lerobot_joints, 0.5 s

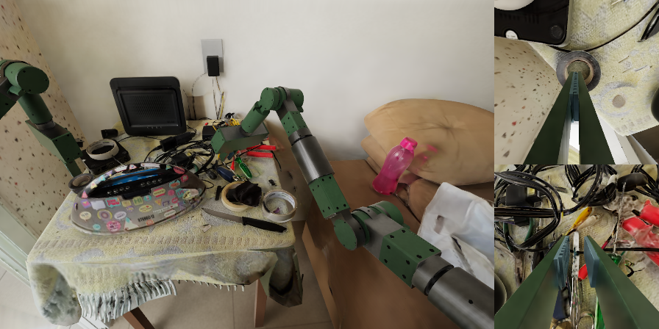R joints 165 -111 -97 -41 17 88 -7, 746 73 40, 32 43 -84, 57 -80 -18, 18. L joints -148 -55 127 -87 -57 118 4, 647 504 59, 1 1 -100, -57 -82 -1, 0. Torso joints 568. Base. Head 0 40. Camera 135 1 509, 77 0 -64, 1 -100 0
{"right_j1.pos": 164.7, "right_j2.pos": -111.1, "right_j3.pos": -96.9, "right_j4.pos": -40.7, "right_j5.pos": 17.0, "right_j6.pos": 87.7, "right_j7.pos": -6.7, "right_grip.pos": 21, "left_j1.pos": -147.7, "left_j2.pos": -55.2, "left_j3.pos": 126.5, "left_j4.pos": -86.8, "left_j5.pos": -57.4, "left_j6.pos": 117.8, "left_j7.pos": 3.9, "left_grip.pos": 0, "t1.pos": 567.8, "forward.pos": 0.0, "left.pos": 0.0, "turn_left.pos": 0.0, "pan.pos": 0.0, "tilt.pos": 39.9}

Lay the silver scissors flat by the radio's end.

{"right_j1.pos": 164.6, "right_j2.pos": -111.4, "right_j3.pos": -97.1, "right_j4.pos": -40.1, "right_j5.pos": 17.0, "right_j6.pos": 87.0, "right_j7.pos": -6.7, "right_grip.pos": 18, "left_j1.pos": -147.7, "left_j2.pos": -55.2, "left_j3.pos": 126.5, "left_j4.pos": -86.8, "left_j5.pos": -57.4, "left_j6.pos": 117.8, "left_j7.pos": 3.9, "left_grip.pos": 0, "t1.pos": 567.8, "forward.pos": 0.0, "left.pos": 0.0, "turn_left.pos": 0.0, "pan.pos": 0.0, "tilt.pos": 39.8}
